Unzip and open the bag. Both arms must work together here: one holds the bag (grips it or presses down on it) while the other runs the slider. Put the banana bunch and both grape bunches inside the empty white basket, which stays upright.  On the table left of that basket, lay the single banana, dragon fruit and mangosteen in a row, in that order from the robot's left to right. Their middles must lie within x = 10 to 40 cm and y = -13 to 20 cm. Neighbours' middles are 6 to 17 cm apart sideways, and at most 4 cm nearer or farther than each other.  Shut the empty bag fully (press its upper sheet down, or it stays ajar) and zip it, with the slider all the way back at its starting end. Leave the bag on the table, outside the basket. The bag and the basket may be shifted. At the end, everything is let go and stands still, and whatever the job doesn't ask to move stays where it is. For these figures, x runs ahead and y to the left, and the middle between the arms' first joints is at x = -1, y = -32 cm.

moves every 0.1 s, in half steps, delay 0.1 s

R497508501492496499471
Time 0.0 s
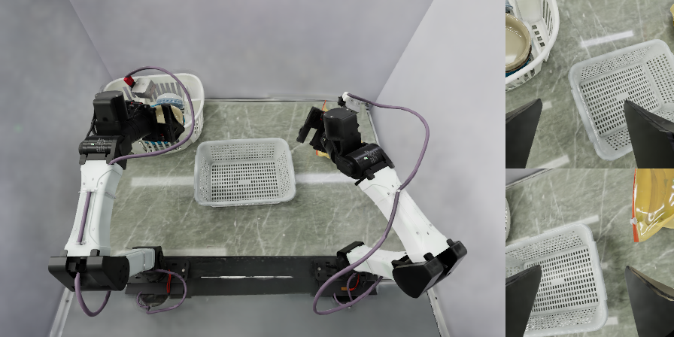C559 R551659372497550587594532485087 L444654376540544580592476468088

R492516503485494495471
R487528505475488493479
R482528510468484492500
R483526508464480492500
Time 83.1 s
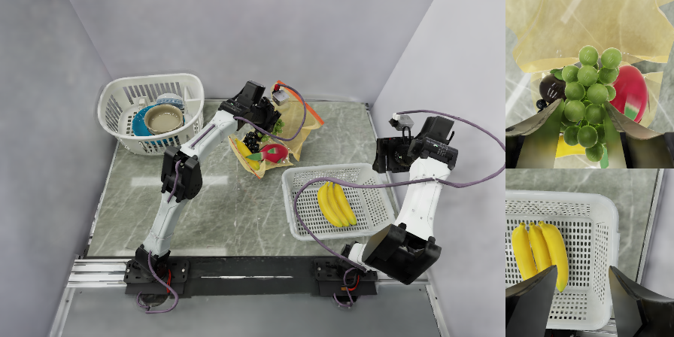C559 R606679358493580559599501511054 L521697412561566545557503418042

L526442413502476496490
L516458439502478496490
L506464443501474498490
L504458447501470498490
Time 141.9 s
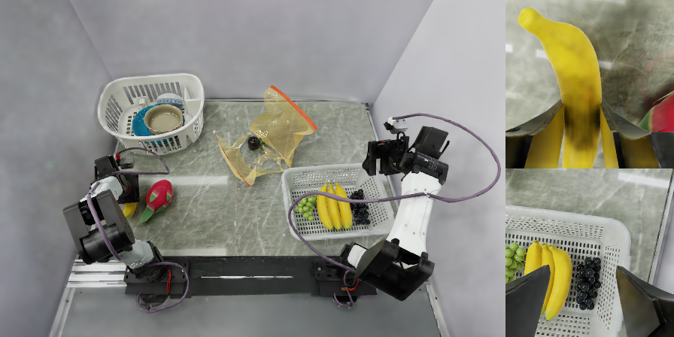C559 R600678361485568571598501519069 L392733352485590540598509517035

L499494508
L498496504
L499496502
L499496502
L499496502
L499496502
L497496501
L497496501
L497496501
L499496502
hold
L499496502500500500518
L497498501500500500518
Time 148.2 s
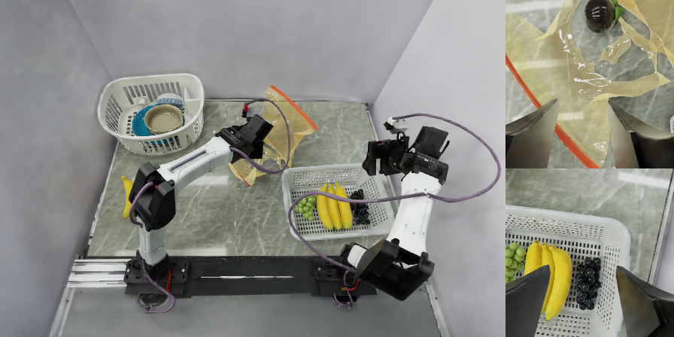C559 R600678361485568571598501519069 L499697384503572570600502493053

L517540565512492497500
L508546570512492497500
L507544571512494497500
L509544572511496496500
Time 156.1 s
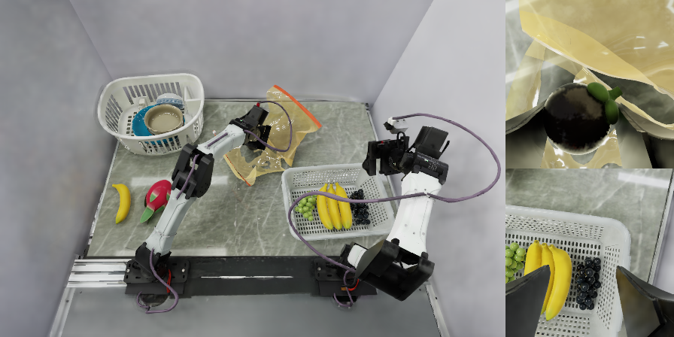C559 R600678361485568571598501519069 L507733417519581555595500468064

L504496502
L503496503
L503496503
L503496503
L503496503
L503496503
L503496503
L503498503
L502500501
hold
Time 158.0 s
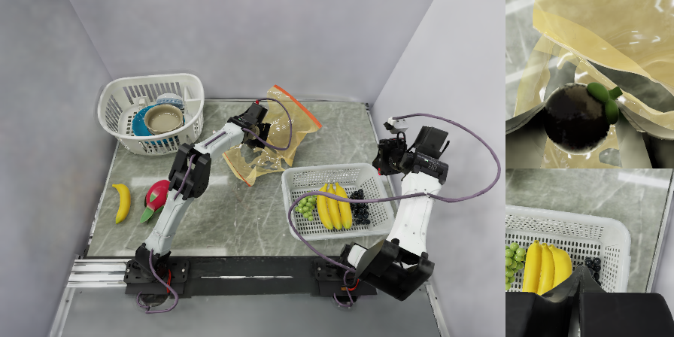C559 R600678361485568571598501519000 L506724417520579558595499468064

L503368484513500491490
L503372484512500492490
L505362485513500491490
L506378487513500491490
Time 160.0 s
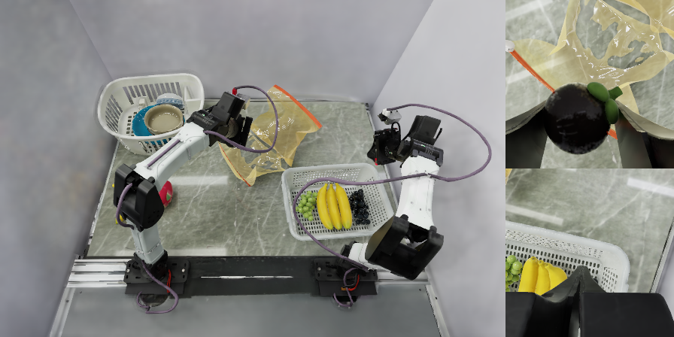C559 R600683375475568569595505530000 L487686386523577560594498467063

R488482580519472502500 L450500431497496503490
R484482598521468503500 L437514417494496504490
R486488575516474503500 L450506436
R481494571516472503500 L448508446
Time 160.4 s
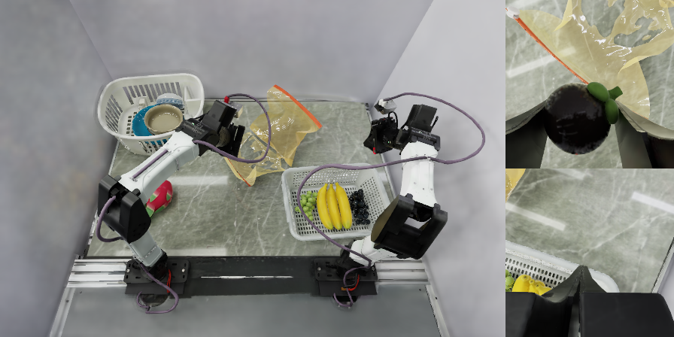C559 R599683386466564569591505540000 L481687376521579558594499467063

R480490574518470504500 L444520453503494499490
R475490594523466504500 L431542444500492500490
R479494572518472504500 L447526463503494499490
R471504564515472505500 L452522474506494496490
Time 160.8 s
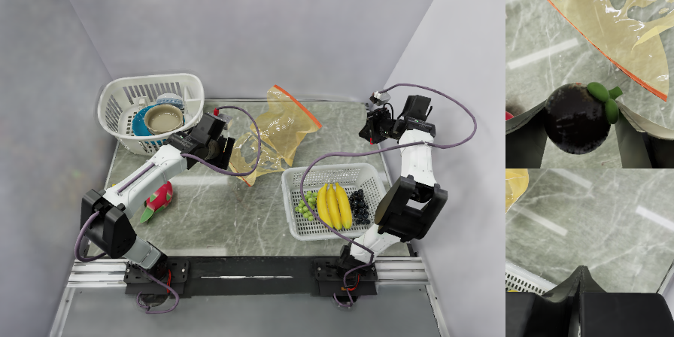C559 R597685397458560567586504551000 L472692368518581556595500470063

R467504564517472506500 L453528479509496495490
R458506582519468506500 L439550470508496497490
R467506564515474505500 L451536478508498497490
R463516558513478506500 L457530483509498495490
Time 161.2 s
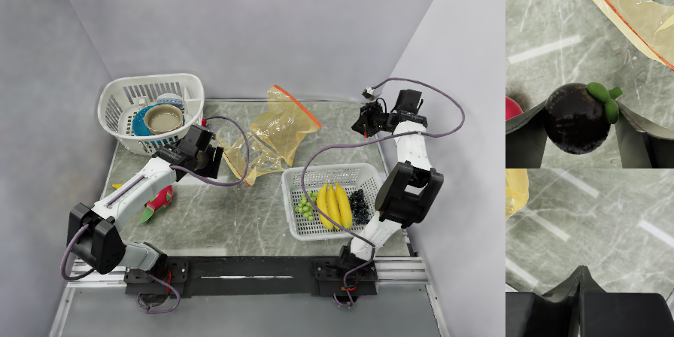C559 R594688406450557565581504558000 L464698364516581557596500473063

R458516554515478507500 L459532484511500496490
R451520565516476507500 L444550473508498497490
R458514554515480507500 L456538476507500499490
R458522549513482506500 L462538483508500497490
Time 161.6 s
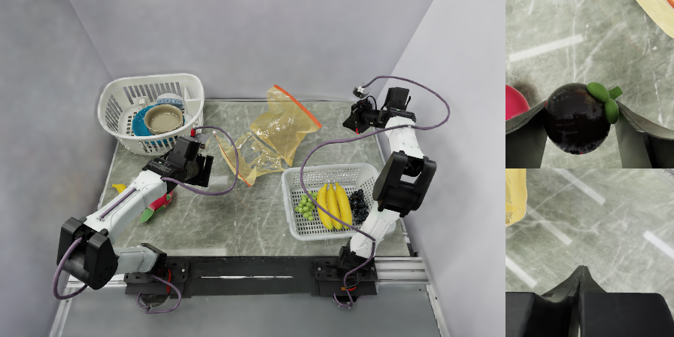C559 R587695415443554561575505566000 L455705359514580558597500476063

R456522548515482507500 L466544487511502496490
R448528558515478507500 L457562478508500497490
R439540562514476508500 L463570481505500498490
R437544561513476510500 L482566492508502497490
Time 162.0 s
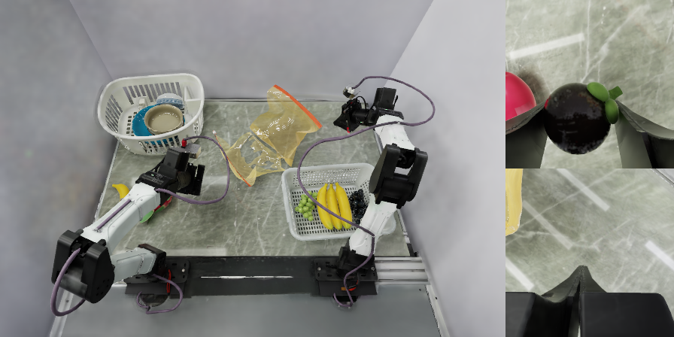C559 R581701422437552558570504571000 L448713356513580559598500478063

R439538558514478508500 L493564501508504497490
R457516542514484508500 L498546504508504497490
R462508540513484506500 L499538506508504497490
R466504535512486508500 L502534510508504497490
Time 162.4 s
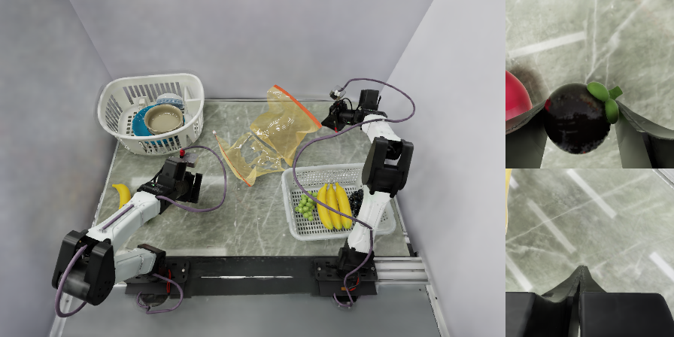C559 R574709428432549554564504577000 L447721355514579560597500477063

R468508536512486508500 L502538505505502498490
R465516528507486508500 L500538500
R470514517506488507500 L500530500
R479500512506490505500 L498526499505502498490
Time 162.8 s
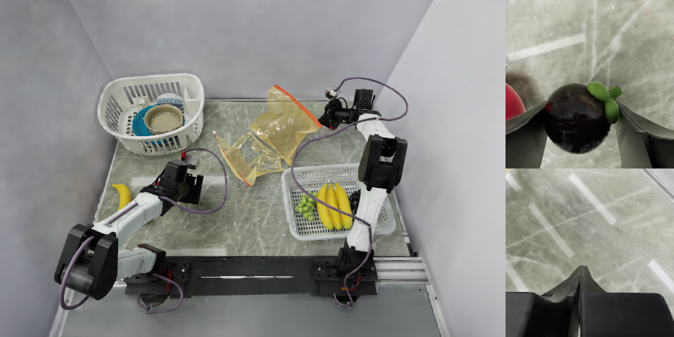C559 R571712432430547553561503579000 L448725356515579560597500477063

R486490507506492505500 L498526499
R490486507506494505500 L497530497
R491486505506494505500 L497530497
R491488505505494504500 L497530497
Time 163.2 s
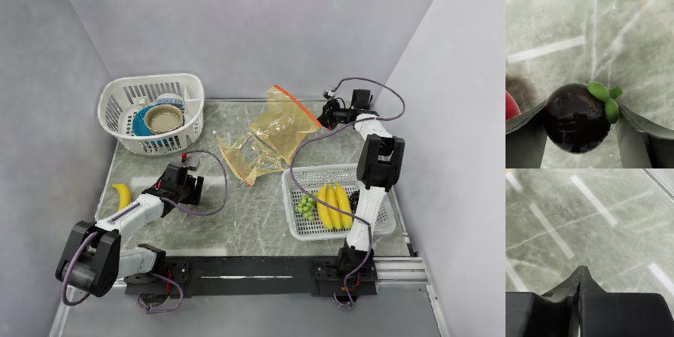C559 R570713433429546553560502580000 L448728356515578561597500476063

R492490503505494504500 L498530495
R492492503503494503500 L498524495
R494498499 L498518495
L498510495
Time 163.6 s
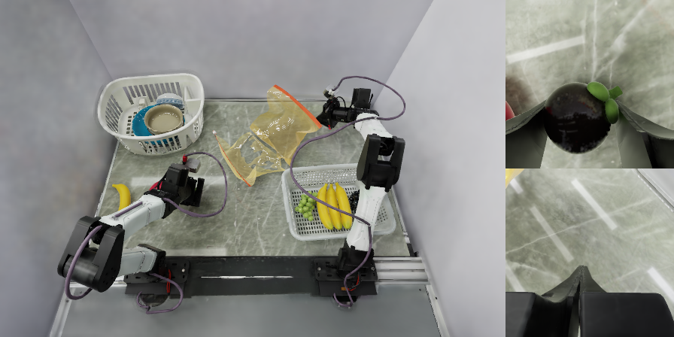C559 R569711434427544552559502581000 L448730356515578561597500476063

R499504497 L498510495
R499504497 L497510492
L499504497
hold
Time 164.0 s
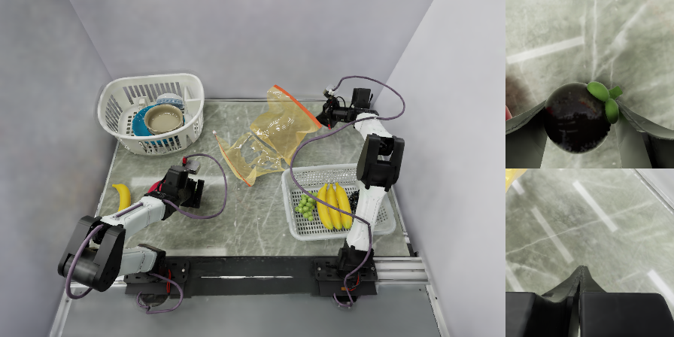C559 R568711434426544552558502581000 L448732355515578561597500476063

hold
hold
hold
hold
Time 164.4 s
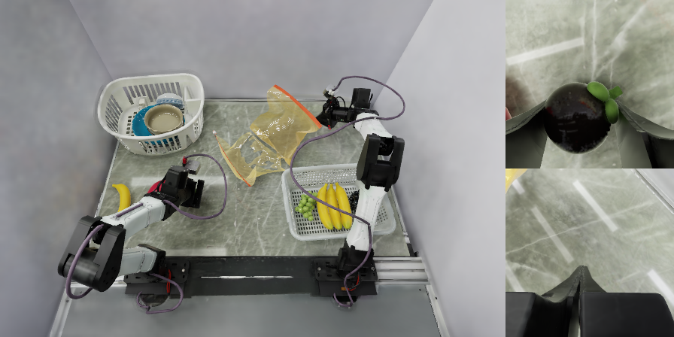C559 R568711434426544551558502582000 L448732356516577561597499476063

hold
hold
hold
L500500500500500500514
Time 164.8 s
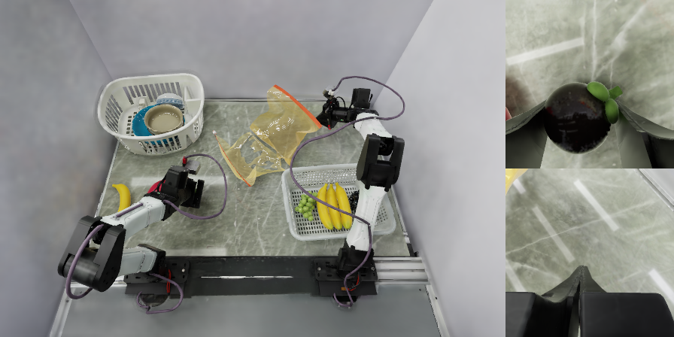C559 R568712434426544551558502582000 L448732356516577561597499476063

L498500499500500500512
L498500499500500500511
hold
hold
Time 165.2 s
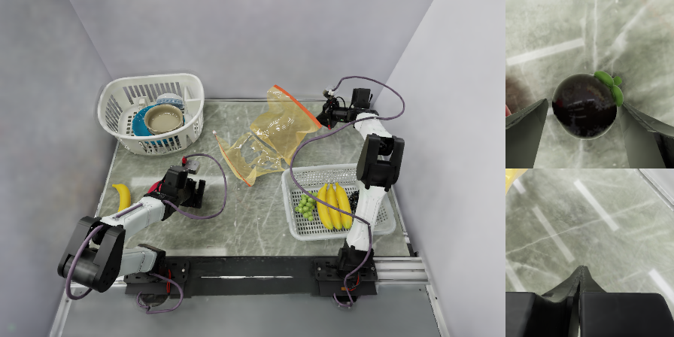C559 R568712434426544551558502582000 L447731356516577562597499476075

hold
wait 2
L498480486
L494456473
L494426460
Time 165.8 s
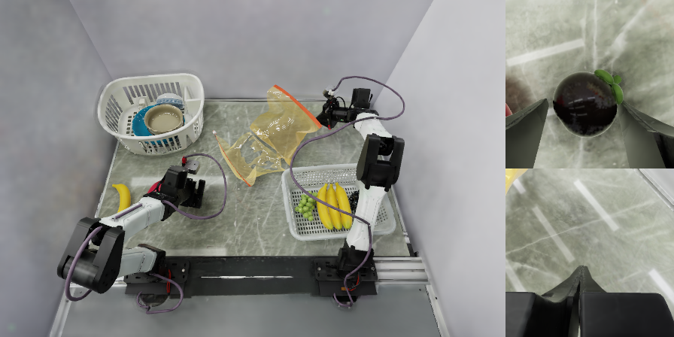C559 R568712434426544551558502582000 L447730355516577562597499476075

L494408451
L507406459495492498500
L521412468494486495500
L541434481493474486500
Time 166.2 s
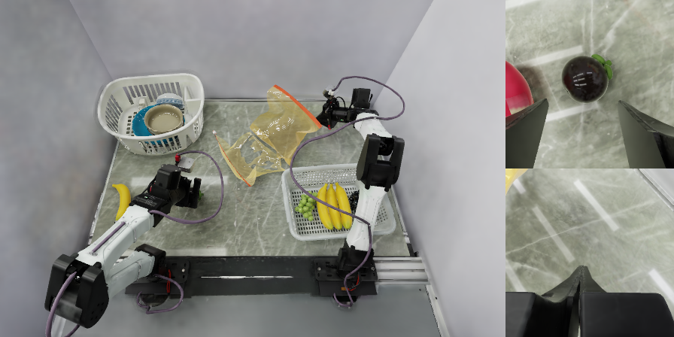C559 R568712434426544551558502582000 L448716351519573566597498475075

L551448494496460480500
L560452512500448476500
L567450526503442473500
L546456530505450478500
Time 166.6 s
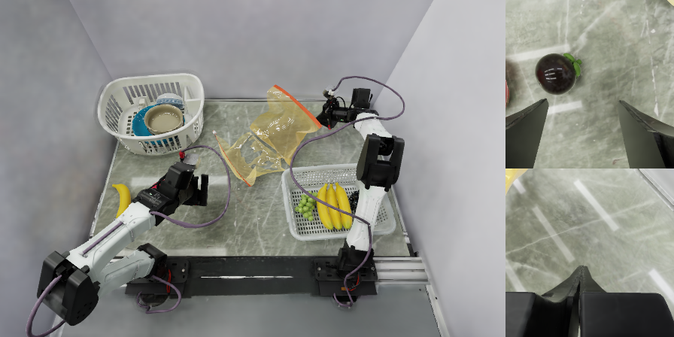C559 R568712434426544551558502582000 L458709349518573566598489485075

L546452534511448476500
L550448536512446474500
L547452532512456479500
L554448536513454477500
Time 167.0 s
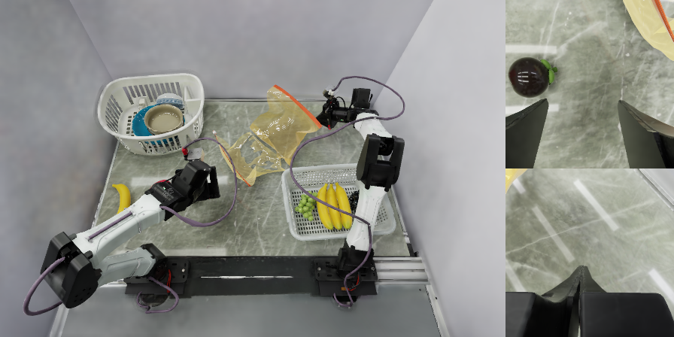C559 R568712434426544551558502582000 L468705352513570570597477504075

L553448537513448475500
L546452534514456480500
L550454536513454477500
L545456536513448475500
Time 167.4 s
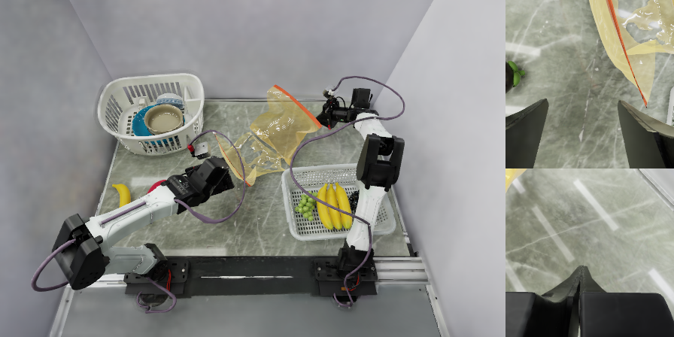C559 R568712434426544551558502581000 L476700356508567574593467519075

L554458546513448475500
L554464551514452478500
L534474546512460483500
L513488543510470492500
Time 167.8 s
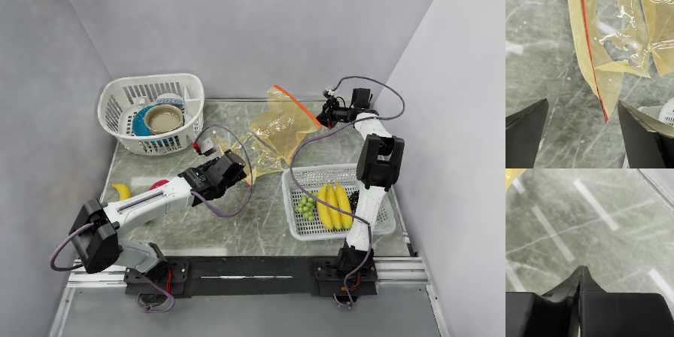C559 R568712434426544551558502581000 L486698362501564577583457535075

L502494538509480495500
L499498537509486500500
L501494538509488500500
L501494538509490500500
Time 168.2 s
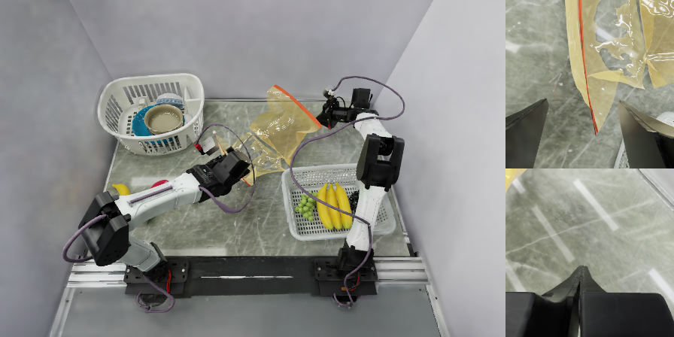C559 R568712434426544551558502581000 L487699364499564577581456538075

L500494535509492500500
L500494535509492500500
L500496533508494501500
L500500529505496502500
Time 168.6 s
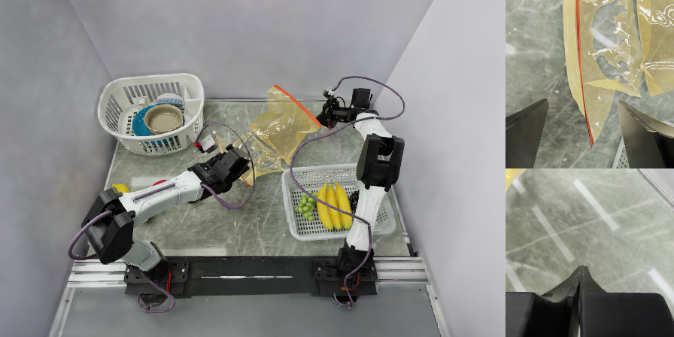C559 R568712434426544551558502581000 L486700368498562578579453539075

L501500522505496502500
L502496516505496502500
L501496512
L500498511
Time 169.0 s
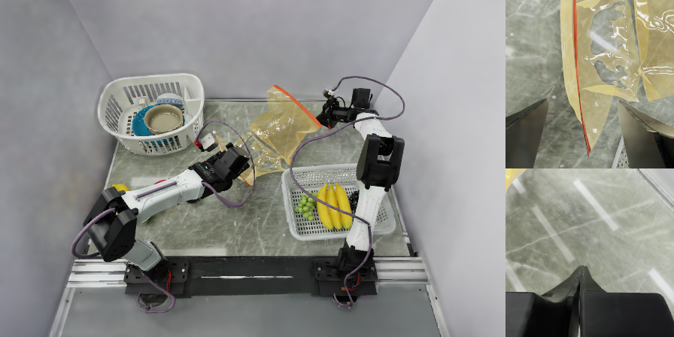C559 R568712434426544551558502581000 L487700369498562579579453539075

L500498511
L499498508
L499498508
L499492508
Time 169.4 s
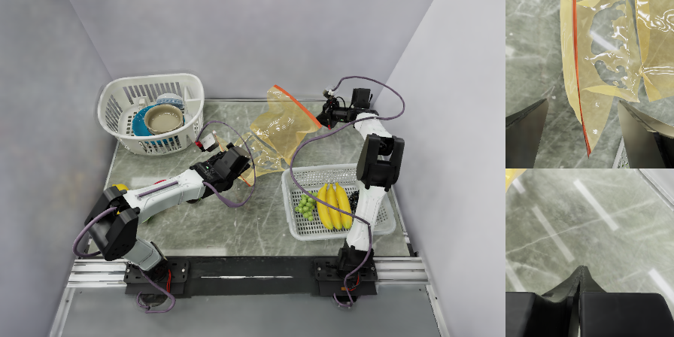C559 R568712434426544551558502581000 L487702370497562578579454540075

L499488508
L499488506
L500488504
L502494501
